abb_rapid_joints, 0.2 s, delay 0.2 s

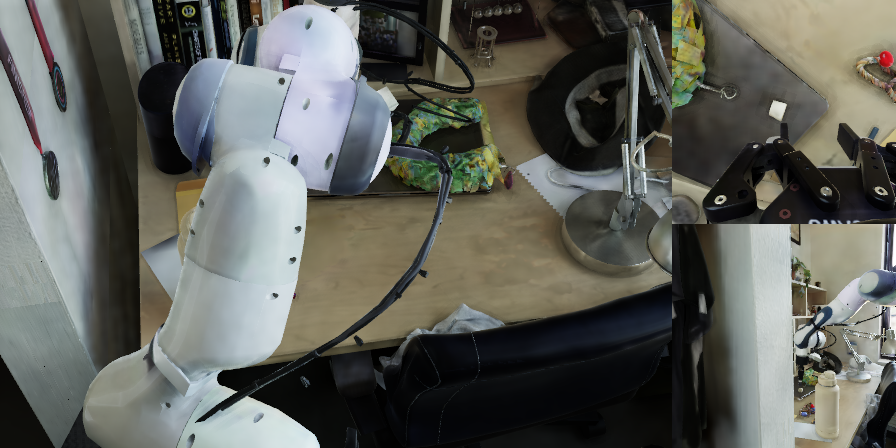R joints -8 37 17 -99 -5 135 -49, 667 98 88, 0 11 -99, -84 54 6, 57. Camera -338 -253 1175, 61 19 -77, 28 -96 -1
MoveAbsJ [-8.2,37.0,16.7,-98.9,-5.0,135.4,-49.3], vmax, fine, tool0;
g_MoveTo 57.4;

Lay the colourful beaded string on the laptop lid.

MoveAbsJ [-27.0,28.7,35.7,-120.2,5.5,142.2,-92.1], vmax, fine, tool0;
g_MoveTo 74.3;
